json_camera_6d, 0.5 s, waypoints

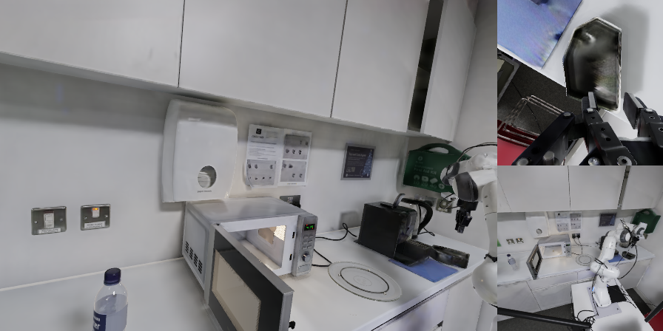R 1071 327 1226, -16 98 14, 44 -6 89, 34. Camera 520, 10 -99 -11
{"arm": {"position": [1.071, 0.327, 1.226], "rotation": [-0.881, -0.208, 0.425, 0.445, -0.059, 0.894], "gripper": 0.034}}

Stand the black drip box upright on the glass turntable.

{"arm": {"position": [1.085, 0.337, 1.233], "rotation": [-0.899, -0.141, 0.415, 0.425, -0.051, 0.904], "gripper": 0.035}}
